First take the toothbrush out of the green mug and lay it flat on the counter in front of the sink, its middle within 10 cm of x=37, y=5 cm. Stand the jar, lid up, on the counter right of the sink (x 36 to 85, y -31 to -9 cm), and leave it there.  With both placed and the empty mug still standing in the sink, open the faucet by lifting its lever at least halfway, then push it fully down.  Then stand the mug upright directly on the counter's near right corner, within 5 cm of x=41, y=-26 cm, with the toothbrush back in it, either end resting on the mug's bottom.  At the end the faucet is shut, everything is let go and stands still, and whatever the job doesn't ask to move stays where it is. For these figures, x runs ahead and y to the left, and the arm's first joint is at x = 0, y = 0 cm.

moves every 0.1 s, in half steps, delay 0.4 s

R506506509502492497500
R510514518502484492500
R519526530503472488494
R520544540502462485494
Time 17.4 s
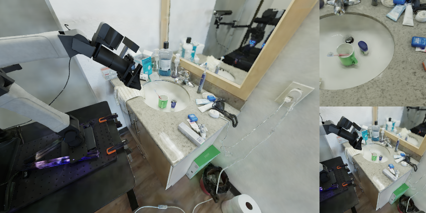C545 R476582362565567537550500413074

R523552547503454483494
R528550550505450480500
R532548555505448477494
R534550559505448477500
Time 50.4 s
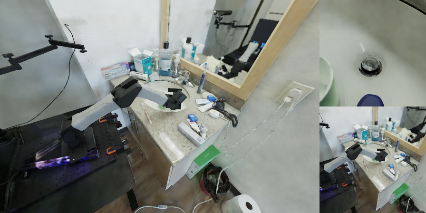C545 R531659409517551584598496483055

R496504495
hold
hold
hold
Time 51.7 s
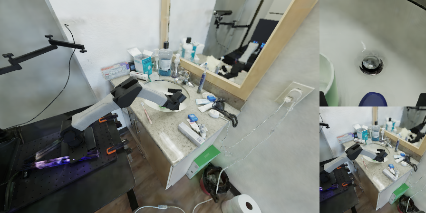C545 R530660408516552584598497482033

R499408497502506497490
R500372484505514496490
R498338461508528491490
R509352470510524487490
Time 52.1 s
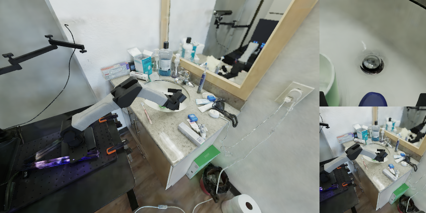C545 R530660408516552584598499482032

R515348460512532484490
R523358436513542482490
R505366407513550487490
R507376401514550485490
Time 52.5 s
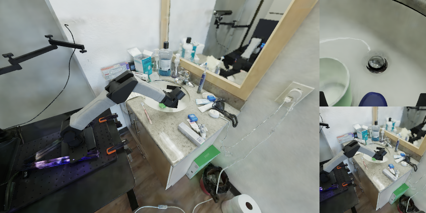C545 R525648404519554582597503476032

R516384409514546481490
R517396419513542480490
R513420445510530483490
R506434440509528485490
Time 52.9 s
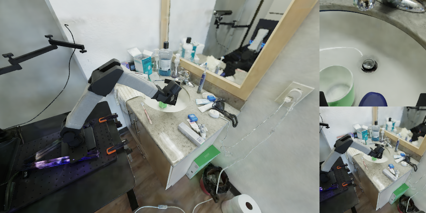C545 R523634392535552578590502457032

R502440431511528486490
R494442414511532486490
R502440431509528485490
R505434430510528480490
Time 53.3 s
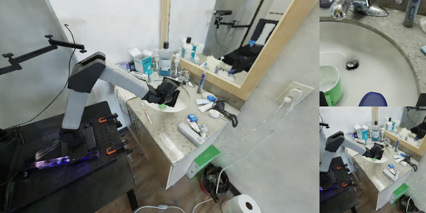C545 R524626381550548572582500443032

R502432431510528480490
R494436419510530483490
R499440433508524484490
R505456435509524482490
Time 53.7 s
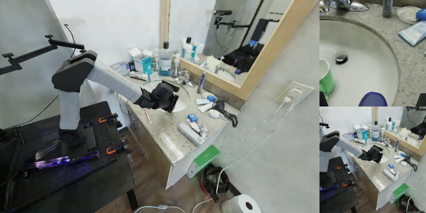C545 R522625370558548566574502433032

R501472444509522482490
R495486447507520485490
R499492464506514487490
R508484479505510484490
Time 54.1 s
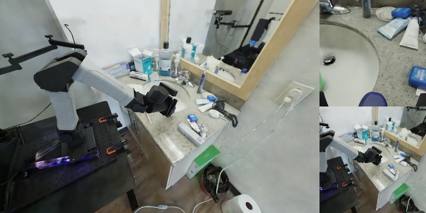C545 R520622359567545559565502424032

R513480494504506482490
R509490496503504483490
R505500496503504488490
R502504497502502492490
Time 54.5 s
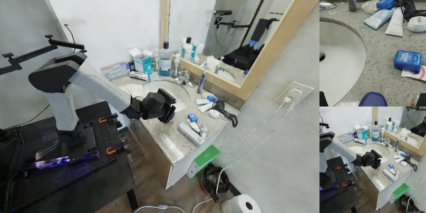C545 R519626352572544554559503419032

R501506498501502494490
R501506498501502494490
R501508498502502492490
R499508497501502494490
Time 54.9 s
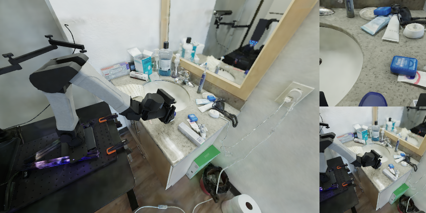C545 R520626352574541553558501419032

R498506496501502494490
R495506497
R493506496
R493506496
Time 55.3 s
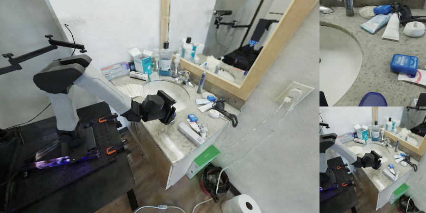C545 R520627352575539554558500419032

R493506496
R493506496
R495504497
R495504497
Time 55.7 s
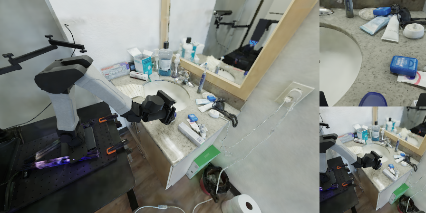C545 R521627352575538554558499419032

R497506498
R497504498
R497506498
R496504500
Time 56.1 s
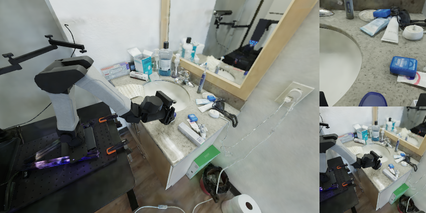C545 R520627352576537554558498419032

R496504500
R496506500
R496504500
R496504500
R498502499500500504530
R501498498501500503530
R501498498501500503529
R507486500501500498508
R504460498
R499436495500500493500
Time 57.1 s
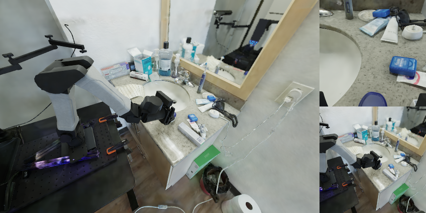C545 R520628352576538553557500418053

R496410491499498490500
R495388490501498487500
R494382491502498485500
R492386498501496487500
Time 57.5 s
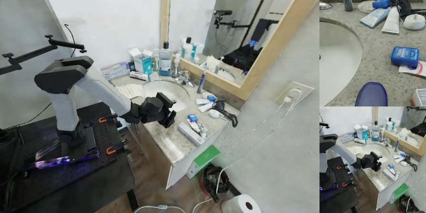C545 R518630351574543552557503418062

R500400531504494486500
R512408561505494484500
R521414576507494481500
R524414595508494479500
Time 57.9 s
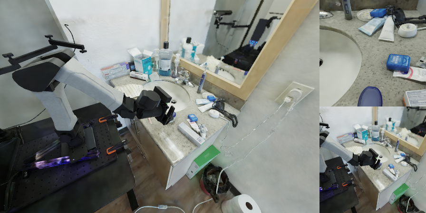C545 R515617348576541551555502417062

R530412593510498476500
R536410590511502474500
R536424564508502475500
R539426563508502475500
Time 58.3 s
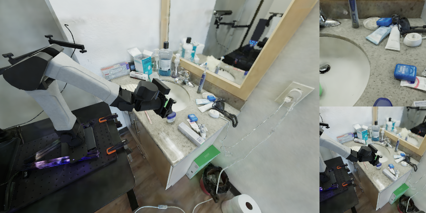C545 R514611357574540554558503418062

R540428569510502476500
R541422586511502474500
R536424576511500474500
R533422576512500472500
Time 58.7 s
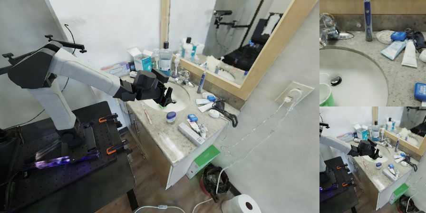C545 R514606369575535556559503419062

R536420576514502473500
R540416588514502473500
R533422572513500475500
R530424577514500473500
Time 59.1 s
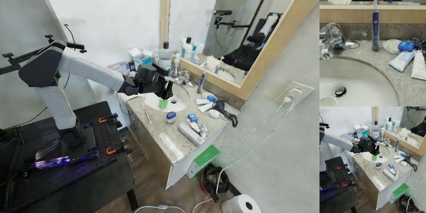C545 R516603379576531557559502419062

R531430580514500473500
R536430595516500474500
R527434578515500476500
R524442580515500476500
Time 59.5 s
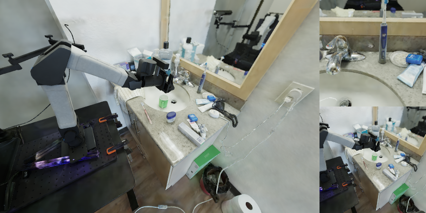C545 R519599389578526557559502419062

R528452581516502474500
R533460595517500473500
R523460577515500476500
R520466575517498475500
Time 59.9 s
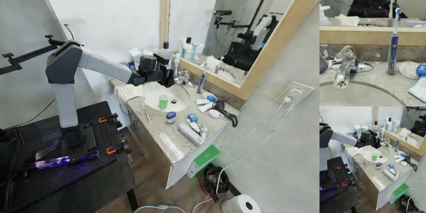C545 R521597400578522558559502419062

R525466574519500472500
R532472585520500470500
R521468569518500474500
R521470574517498475500
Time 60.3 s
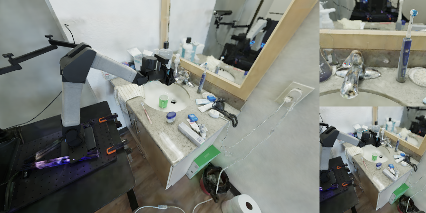C545 R523601410579519558559501420062

R530462577520498475500
R541460582521500473500
R546466582517500475500
R545468577514498481500
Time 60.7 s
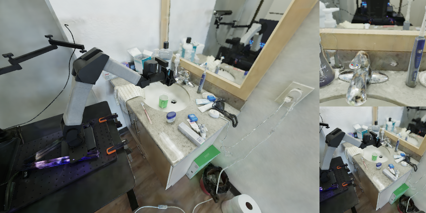C545 R525608419580514559559500419062

R544462567513498482500
R539458555511498486500
R534462544507498488500
R528470538505498491500
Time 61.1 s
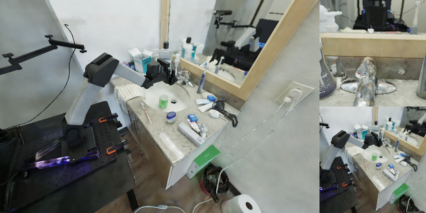C545 R532610430581506559559501419062

R521480534504498493500
R517486529503498495500
R513488524501498494500
R513484524501498494500
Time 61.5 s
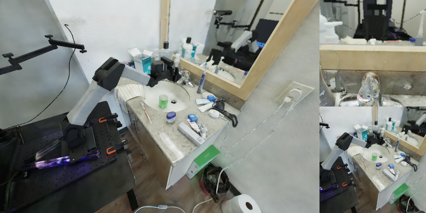C545 R538607436581500559559501419062

R513480524504498493500
R515476526504498493500
R513476522504498493500
R509478520504498493500
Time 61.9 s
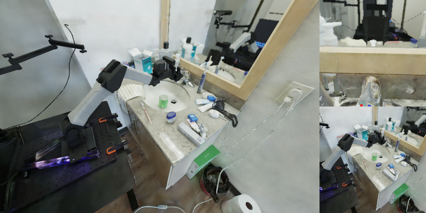C545 R541608438581502559559501419062

R505480515504498493500
R502480515504498493500
R502480513504498493500
R502478513505498491500
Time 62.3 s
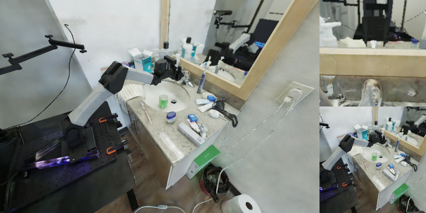C545 R543608439581501559559501419062

R503478514505498491500
R502478513505498491500
R501478510504498493500
R498482508503498495500
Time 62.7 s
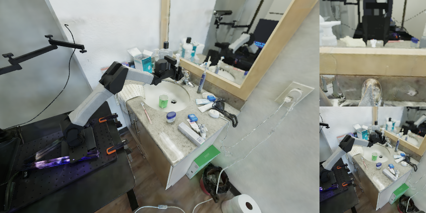C545 R543608439581502559559501419062

R498484508503498495500
R496490507
R497494505
R498500503
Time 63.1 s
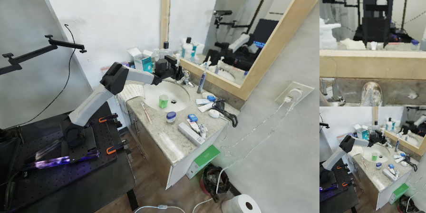C545 R544607440581500559559501419062

hold
hold
hold
R501502498498500499460
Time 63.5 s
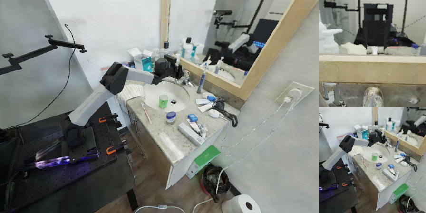C545 R543605441580497559560502420062

R501502498498500499460
R501500498498500499460
R501500498500502500475
R502500497499502502479
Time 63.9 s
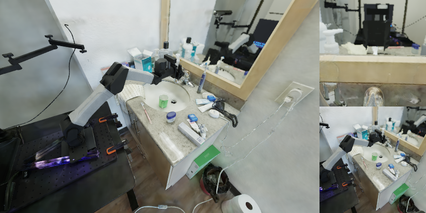C545 R543606441580498559560502420047

R503502495497502501479
R502500497497502501479
R505492499
R511484502
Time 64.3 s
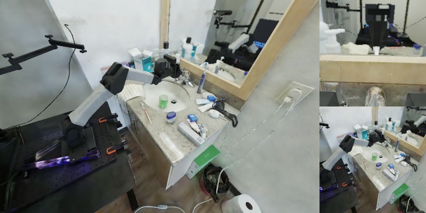C545 R543605442580497560560501420021

R514478504
R516476505
R516480505
R516480505
R515484507
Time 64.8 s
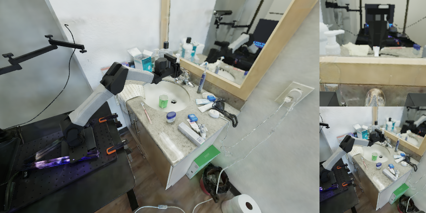C545 R544603442580497560560501420021

R513486506
R508492502
R503498499
hold
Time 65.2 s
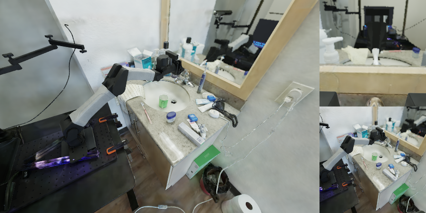C545 R546600444580497559559502420021

hold
hold
R494508494
R489516491
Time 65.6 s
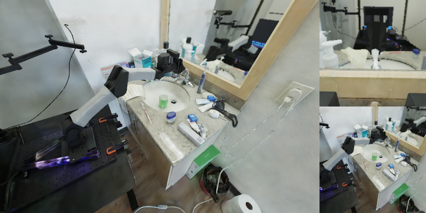C545 R547599444581497559559502419021

R484524488
R482530484
R487526487
R487526487495500504490
R486526489495500504490
R486528489494500506490
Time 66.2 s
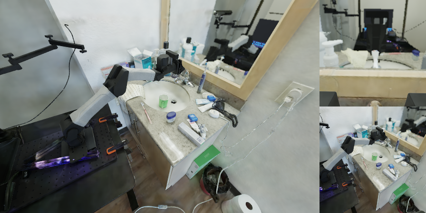C545 R546600444580495559559502420021

R487526490496500507490
R487526490495500509490
R487528490495500509490
R487528490495500509490
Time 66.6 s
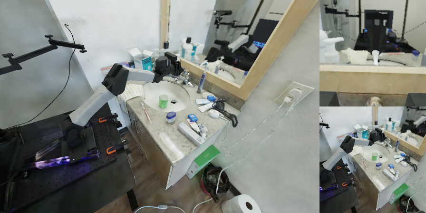C545 R545602443580494559560501420021

R489528491495500509490
R489530491494500510490
R489528491494500510490
R490528489494500510490
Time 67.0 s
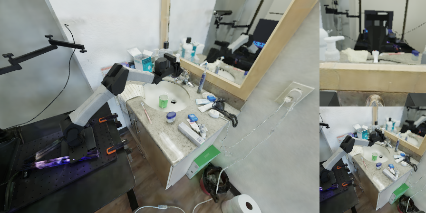C545 R544603442580493559560500420021

R492526490495500511490
R492524490495500511490
R491524492495500511490
R490524494495500511490
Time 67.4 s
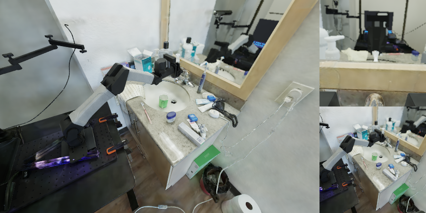C545 R544603442580492559560500420021

R493518496496500510490
R495512497498500508490
R497508498499500506490
R497508498499500506490
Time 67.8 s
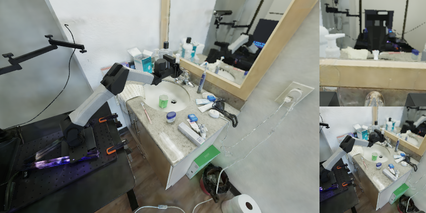C545 R543605442580494560560499420021

R497508498499500506490
R497508498499500506490
R496508500499500506490
R496508500499500506490
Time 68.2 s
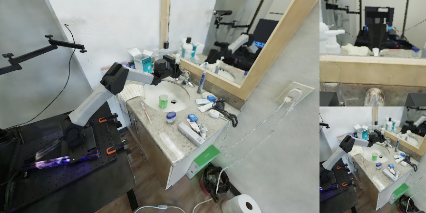C545 R543605442580495560560499420021

R497508498499500506490
R498508499499500506490
R497508498499500506490
R497508498499500506490
R497502498499500506514
R497496498499500506514
R493492496499500506525
R491474495503500502510
R474448482505500499507
R458424469505498499500
R442410460503498502500
R439400462503498502500
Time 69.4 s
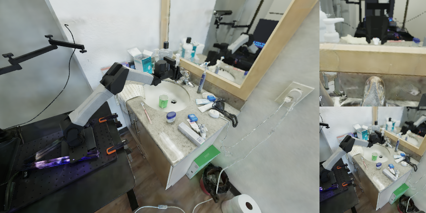C545 R542613440580505560560499420047

R444410468502498501500
R446444474494498510495
R442478481485496521495
R436506482478496531500
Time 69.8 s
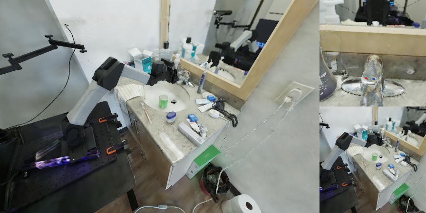C545 R533611432579515559560498420047

R433518483473496537500
R432522482472496539495
R434518481472496539495
R438506483474496535495
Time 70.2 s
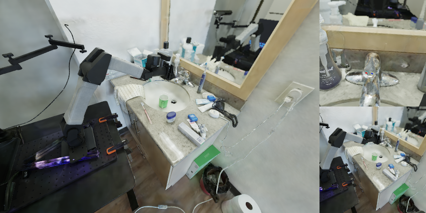C545 R524607427577528558561498420042

R439492484476496535500
R440488487477496533495
R438490486476496535500
R442516491476496535500
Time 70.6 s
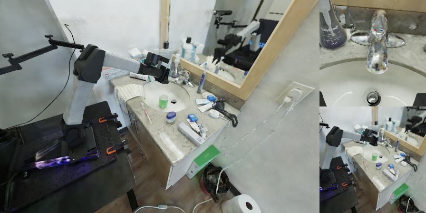C545 R513618421566556550562496422036

R445544494475496536500
R460558501481498528500
R474574508486498522500
R489566514492498514500
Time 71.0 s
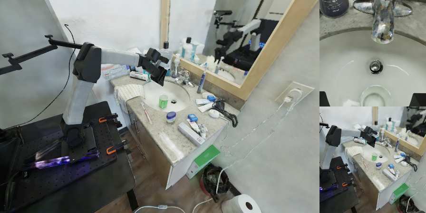C545 R504617416554574541564496423031

R507548527
R514534534504498500500
R518522539509498496500
R522512541510498495500
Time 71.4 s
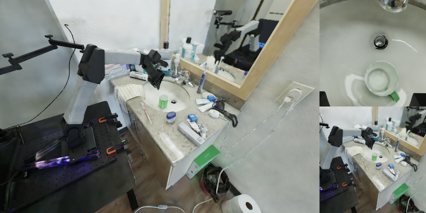C545 R498627413542585531565496424031

R523510542513498494500
R525510543513500494500
R525512543514500492500
R527512544512500491500
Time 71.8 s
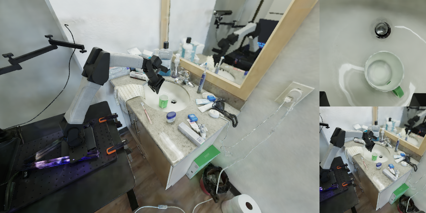C545 R497633413539588528565495424031

R527508544513498489500
R527502544513498489500
R527498544515498491500
R525494543515498491500
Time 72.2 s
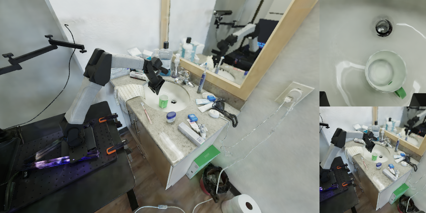C545 R497635413538589527565496424031

R525494543515498491500
R527494544513498489500
R524494538513500489500
R516494528510500492500
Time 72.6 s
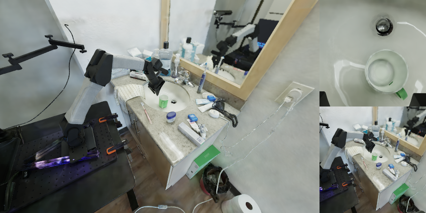C545 R497636413537589527565496424031

R508494517508500495500
R506498506
hold
R500502496
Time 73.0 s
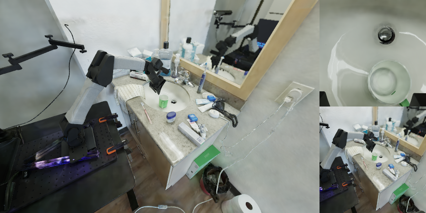C545 R500636418540586532565497424031

R499504495
R499504495
R499504495
R499502495
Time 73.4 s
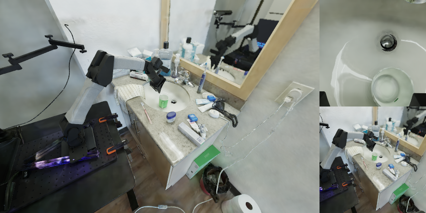C545 R501635419542584534565498424031

R499504495
R497504493
R496502495
R512518507
R528534519
R537548527
R532552524
R519540514498500503500
R515528507
R511518505
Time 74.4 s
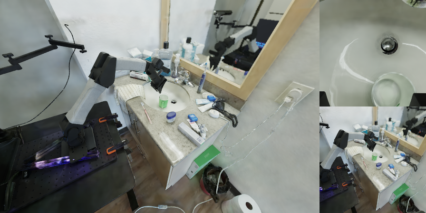C545 R504640423542584534565498424031

R511514502
R512512503
R513510506
R516508508
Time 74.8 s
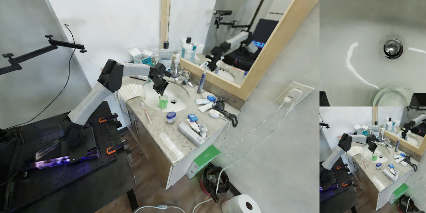C545 R506647425540585533566498424031

R518506509505500496500
R520506510506500494500
R520502510506500494500
R518500509505500496500
